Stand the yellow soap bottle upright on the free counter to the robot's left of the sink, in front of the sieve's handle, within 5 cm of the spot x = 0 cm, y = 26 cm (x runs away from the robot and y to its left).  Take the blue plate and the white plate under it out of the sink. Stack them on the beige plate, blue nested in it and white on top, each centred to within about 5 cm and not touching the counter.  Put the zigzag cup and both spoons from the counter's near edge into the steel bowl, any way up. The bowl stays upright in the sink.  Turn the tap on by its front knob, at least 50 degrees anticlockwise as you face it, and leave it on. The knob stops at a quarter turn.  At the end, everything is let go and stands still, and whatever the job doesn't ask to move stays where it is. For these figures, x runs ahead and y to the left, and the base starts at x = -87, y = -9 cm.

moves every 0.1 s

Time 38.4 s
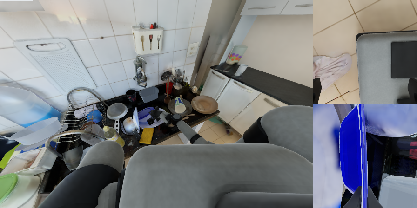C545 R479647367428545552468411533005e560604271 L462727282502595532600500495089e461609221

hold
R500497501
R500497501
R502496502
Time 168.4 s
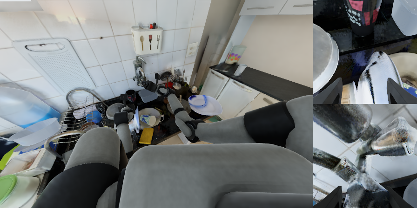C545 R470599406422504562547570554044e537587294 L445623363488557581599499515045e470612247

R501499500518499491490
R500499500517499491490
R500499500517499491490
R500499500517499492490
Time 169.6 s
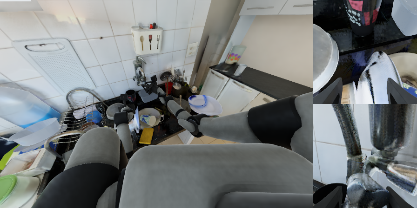C545 R469599405418488556556502583044e541583298 L445623363488557581599499515045e470612247

hold
hold
hold
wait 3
R501500501500501500519
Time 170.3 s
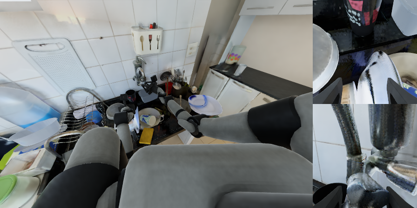C545 R469599405418488556556502583045e541584297 L445623363488557581599499515045e470612247

R501500502500501500519
R501499502500501500515
hold
hold
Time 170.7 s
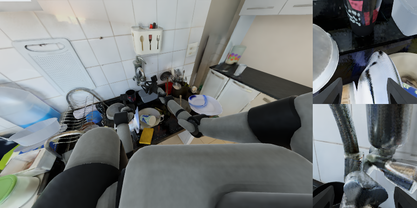C545 R470599406418489557557502582061e541584297 L445623363488557581599499515045e470612247

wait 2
R507498493
R514497485
R522500477
R527511475
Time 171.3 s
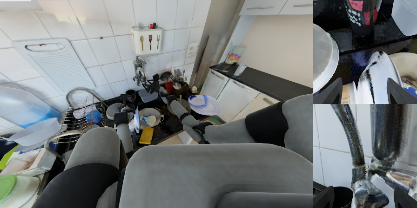C545 R475594400419487557557501582061e548591291 L445623363488557581599499515045e470612247

R524511476
R514506485
R510502488
R509500487
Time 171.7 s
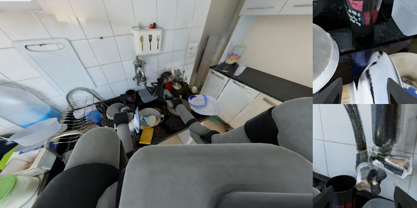C545 R481595394419488557557501582061e555597284 L445623363488557581599499515045e470612247

R509499487
R509505489
R506504490
R504502491
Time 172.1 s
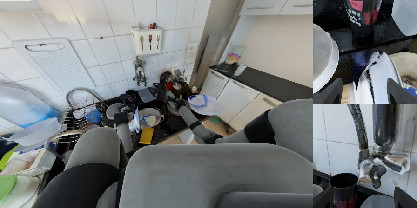C545 R485595391419488557558501582061e559599280 L445623363488557581599499515045e470612247

R503501492
R504502492
R504502492
R503502493
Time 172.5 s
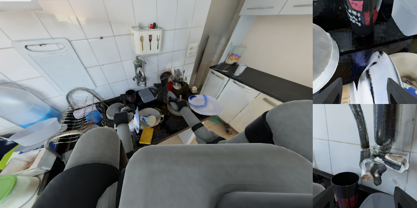C545 R487594389419488557558501582061e561600278 L445623363488557581599499515045e470612247

R500502496
R499502497
R498502497
R498502497
R499502498
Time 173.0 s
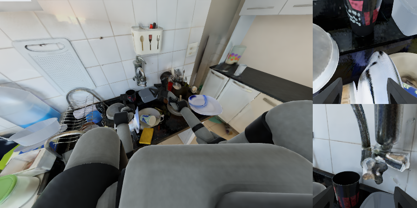C545 R487595388419488557557501582061e561601278 L445623363488557581599499515045e470612247

hold
hold
hold
hold
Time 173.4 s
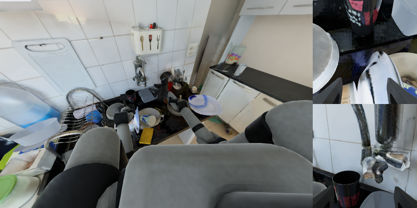C545 R487595388419488557557502582061e561601278 L445623363488557581599499515045e470612247

hold
hold
hold
hold
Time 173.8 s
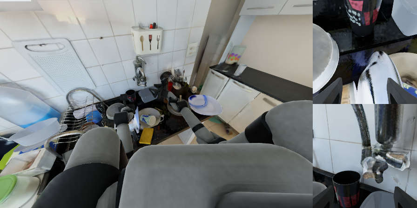C545 R487595388419488557557502582061e561601278 L445623363488557581599499515045e470612247

hold
hold
hold
hold
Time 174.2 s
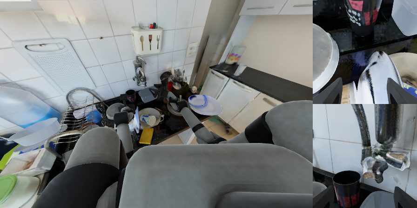C545 R487595388419488557557502582061e561601278 L445623363488557581599499515045e470612247

done
